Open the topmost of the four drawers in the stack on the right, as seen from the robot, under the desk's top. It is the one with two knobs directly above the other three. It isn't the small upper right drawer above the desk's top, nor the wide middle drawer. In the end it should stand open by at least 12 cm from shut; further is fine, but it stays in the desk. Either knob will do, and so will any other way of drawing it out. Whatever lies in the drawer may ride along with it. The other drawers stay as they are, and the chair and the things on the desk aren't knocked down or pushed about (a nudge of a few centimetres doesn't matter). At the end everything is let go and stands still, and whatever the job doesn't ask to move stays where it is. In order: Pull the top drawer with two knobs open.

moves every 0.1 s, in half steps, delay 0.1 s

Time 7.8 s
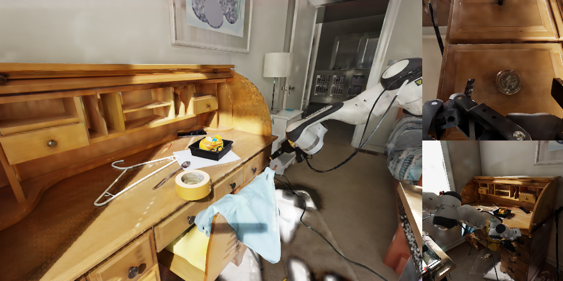C521 R587632514447572544436500423084e664523405

R492512515498498496460
R497508510498498498460
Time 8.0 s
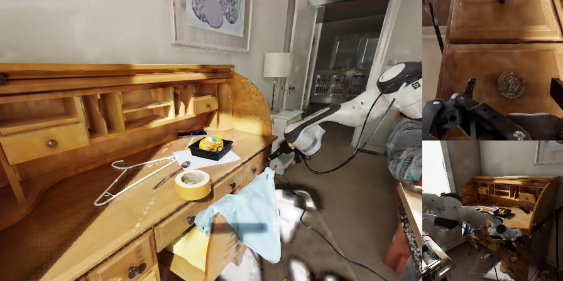C521 R586633515447572545435500424073e662524405

R495504505498498498460
R494504503498496498460
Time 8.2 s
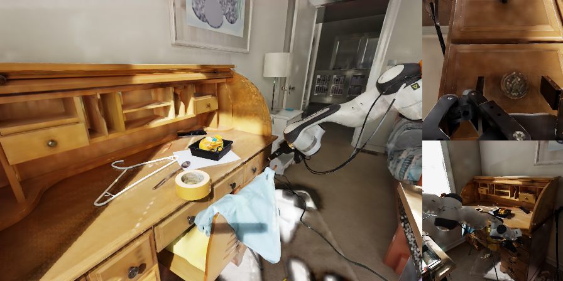C521 R587633515448572545435500424055e662525405

R492504501498496498460
R494502501498496498460
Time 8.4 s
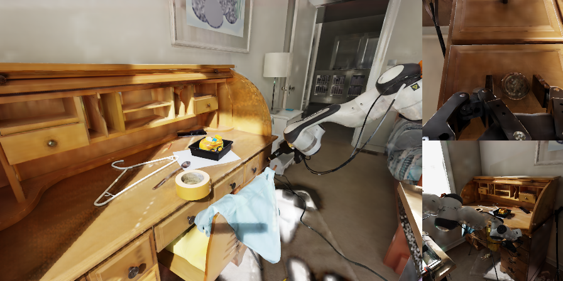C521 R586633515447572544436500424037e661525405

R496502500498498498462
R500502502500498498467
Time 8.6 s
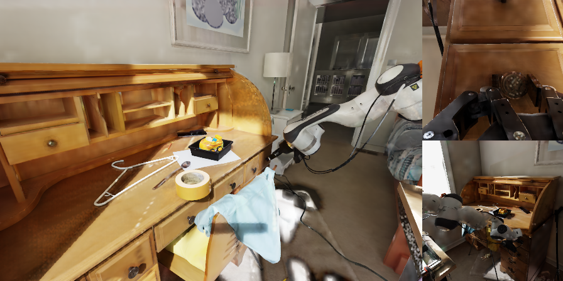C521 R586633515447573544436500423033e661525405

R500502502500498498467
R500502502500498498467
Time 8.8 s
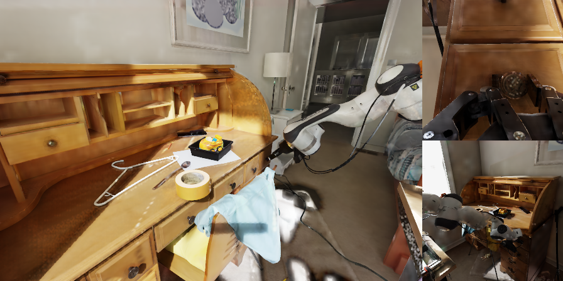C521 R586633515447573544436500423033e662525405

R500502502
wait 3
R507502495
R516502488
R535502472
R555502456
R578502437
R596502423
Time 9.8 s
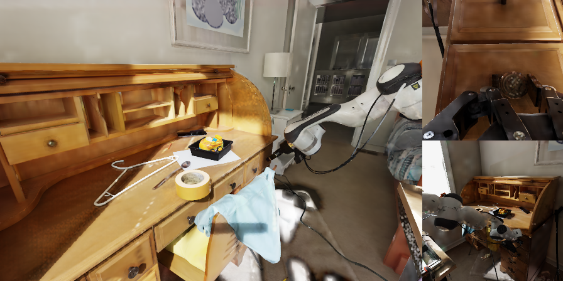C521 R588633514447572544436500423033e665524405

R593502424
R600502419
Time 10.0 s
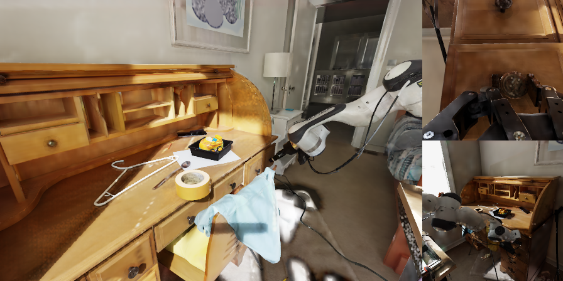C521 R593633510447572544436500423033e670522405

R604502415
R596502421
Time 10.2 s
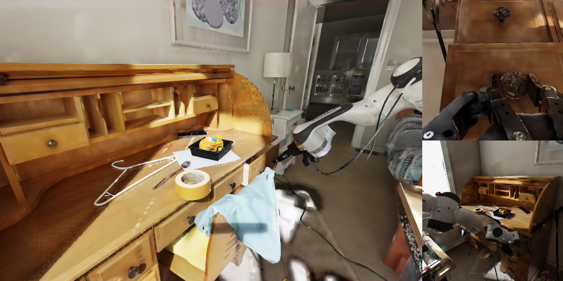C521 R597633506447572544436499423033e676520405

R600502417
R604502415
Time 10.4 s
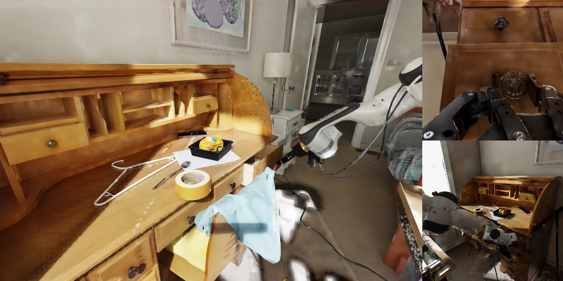C521 R602633502446572544436499423033e682518404

R593502424
R591502426
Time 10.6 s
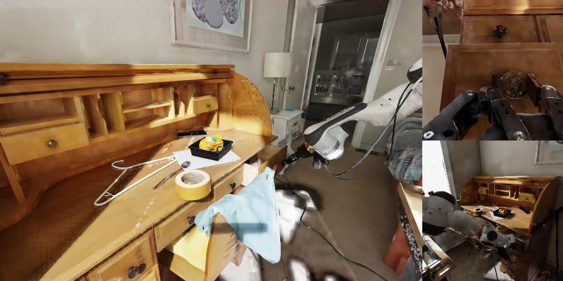C521 R607633498446572544436499423033e687517403

R587502430
R576502438
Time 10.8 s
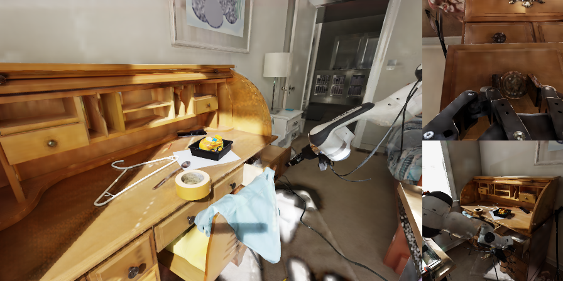C521 R611633495446572544436499423033e692516401

R567502447
R553502456501498494540
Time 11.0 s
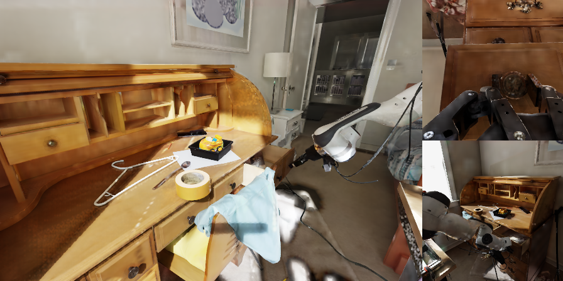C521 R614633492446572544436499423033e695515400

R544500465501498494540
R542494467501498494540
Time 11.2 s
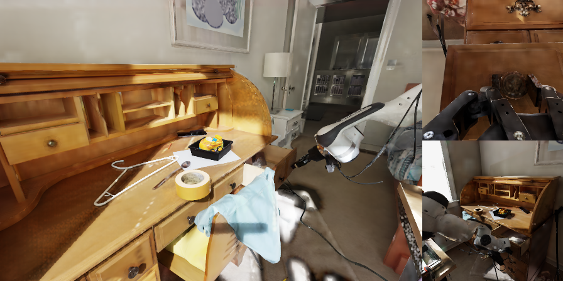C521 R617634491447573543436498423039e697515399

R534478466502498496540
R535450458502496496536
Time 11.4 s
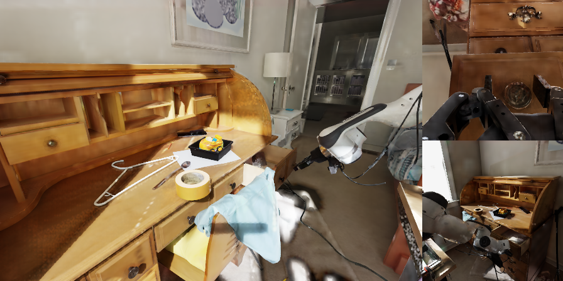C521 R620636490447573543435498424056e698515399

R542428449504496496528
R549410441504496496519
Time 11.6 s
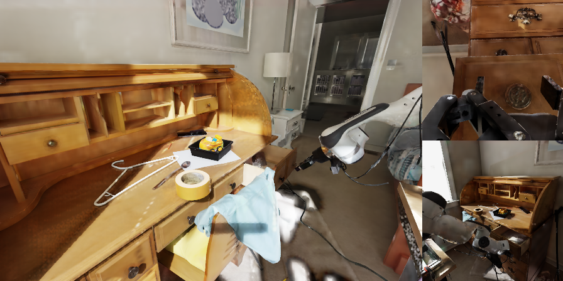C521 R622634489448573544435498424073e700512398

R552402434504494496511
R544408435502494498500
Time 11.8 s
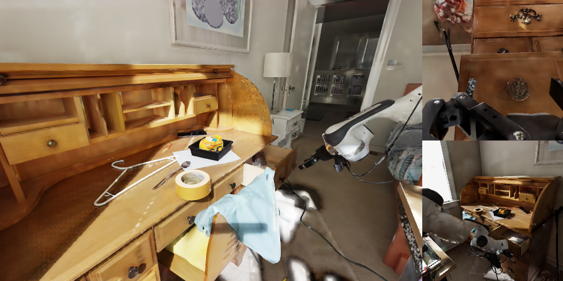C521 R626629487448573544434499425084e704508396

R535418438502494498500
R520438448502494498500
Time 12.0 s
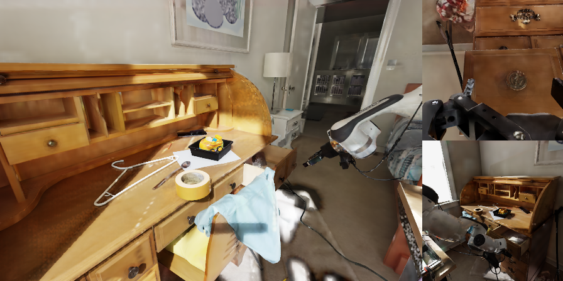C521 R629624484448573544434499425084e707504394

R507456457502494498500
R498466466502494498500
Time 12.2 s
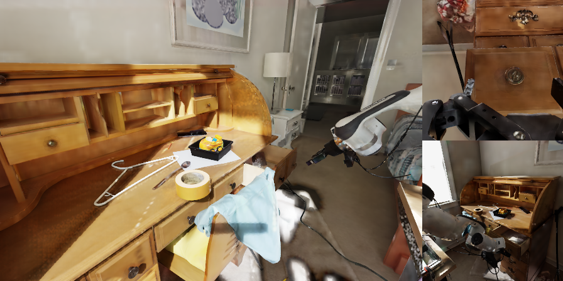C521 R631622483448574544435499424084e708501393

R495472471504496498500
R497474475
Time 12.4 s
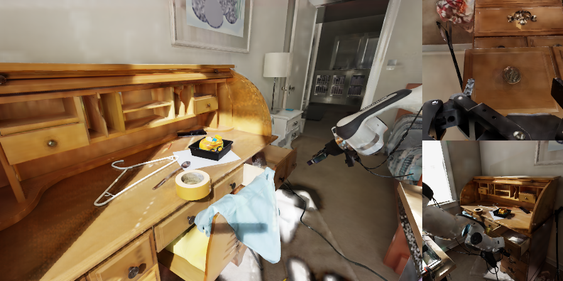C521 R631622482448574543435499424084e709500393

R498476480
R498484482
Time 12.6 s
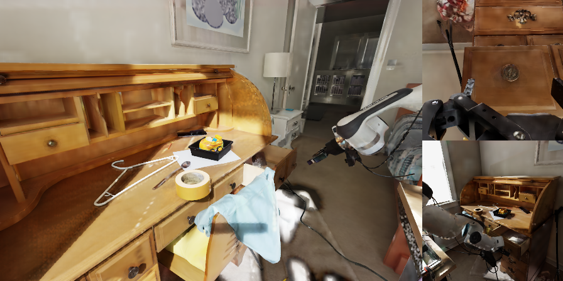C521 R630620481448573544435500424084e709499392

R498492486
R499498492
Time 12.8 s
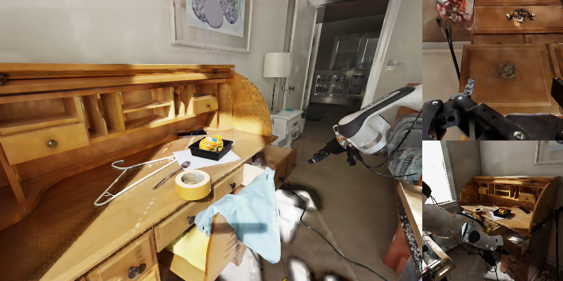C521 R631619479448573544436501423084e710497392

hold
R498502504
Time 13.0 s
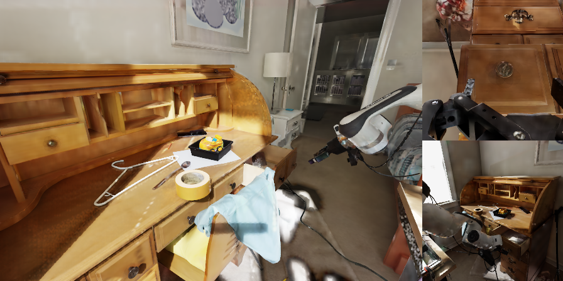C521 R631618478448573544436501423084e710497391

R499502506
R499502506
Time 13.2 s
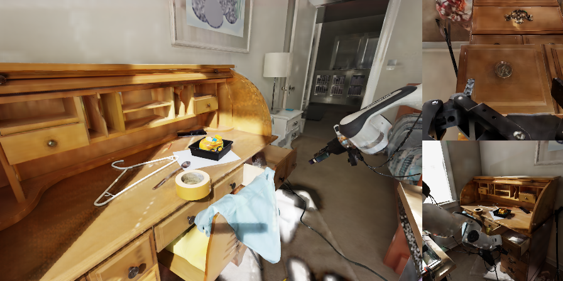C521 R630618478448573544436501423084e710497391

R499504506
R499504506
R499504506
R499504506
R499504506
R499504506
R498504504
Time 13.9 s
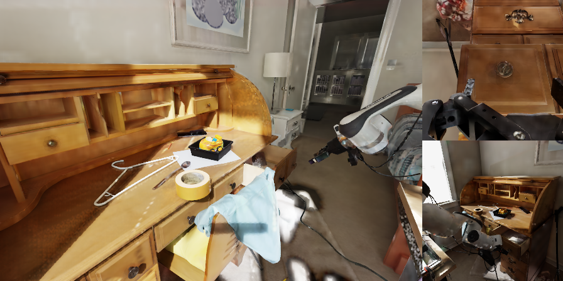C521 R631618479448573544436501423084e710497391

R496504502
R496504502
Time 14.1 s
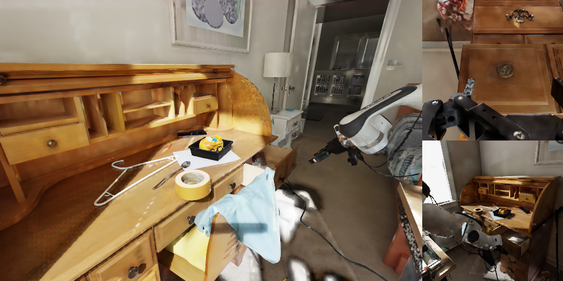C521 R631618479448573544436501423084e710497391

R496504502
hold
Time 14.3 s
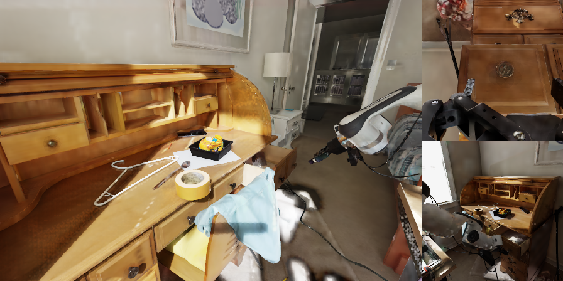C521 R630619479448573544436501423084e710497392

hold
hold
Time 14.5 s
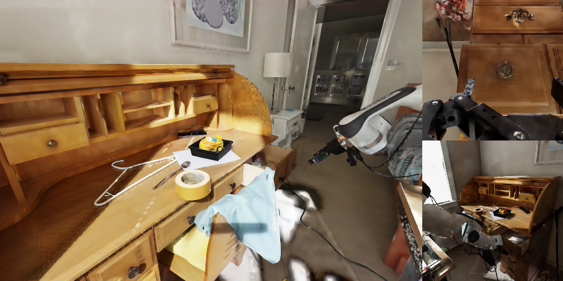C521 R630619479448573544436501423084e710498392

hold
hold
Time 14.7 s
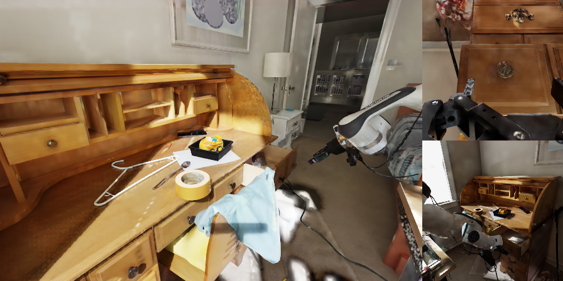C521 R630619479448573544436501423084e710498392

hold
hold
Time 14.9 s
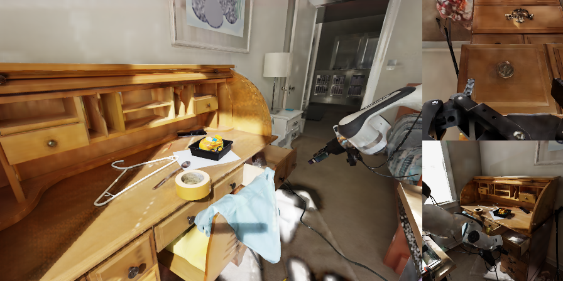C521 R630619479448573544436501423084e710498392

hold
hold
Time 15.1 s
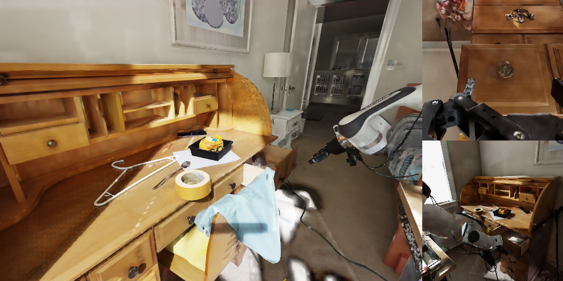C521 R630619479448573544436501423084e710498392

hold
hold
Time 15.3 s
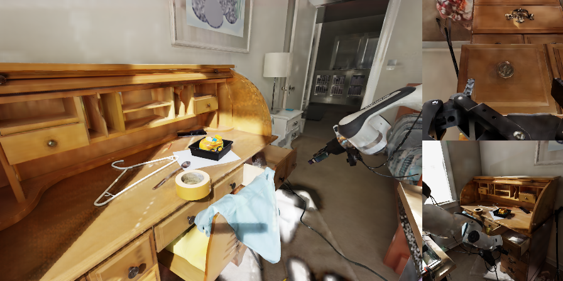C521 R630619479448573544436501423084e710498392

hold
hold
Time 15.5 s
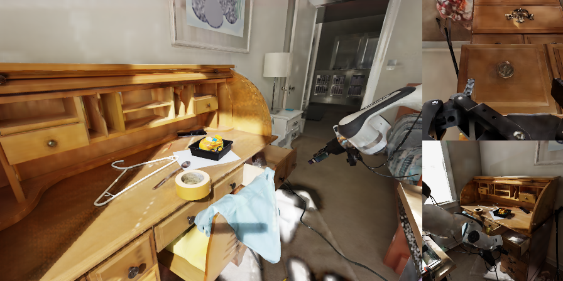C521 R630619479448573544436501423084e710498392

hold
hold
